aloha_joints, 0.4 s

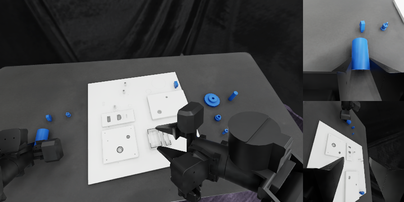R joints 30 63 40 -7 -18 -70, 279 -34 186, 57 67 -47, 64 -1 77, 51. L joints 18 96 40 6 12 14, 380 333 22, 67 -1 -75, -1 -100 0, 30. Camera 171 22 537, 51 -12 -85, -18 -98 4
[0.310, 1.671, 0.702, 0.100, 0.209, 0.237, 0.35, 0.515, 1.094, 0.694, -0.119, -0.310, -1.227, 0.60]

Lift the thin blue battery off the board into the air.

[0.312, 1.675, 0.696, 0.108, 0.210, 0.238, 0.59, 0.515, 1.094, 0.694, -0.119, -0.310, -1.227, 0.59]
